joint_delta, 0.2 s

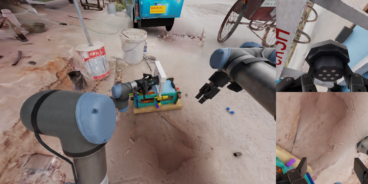R joints -90 -97 -88 -110 120 108, 437 -304 306, -36 51 -78, -79 28 54, 78. L joints -94 -121 -110 32 42 79, 638 -73 265, 57 -79 -21, -45 -8 -89, 47. Camera 94 4 750, 66 6 -75, 6 -100 -3

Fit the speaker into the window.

R500500500500500500501 L501510500471496488460
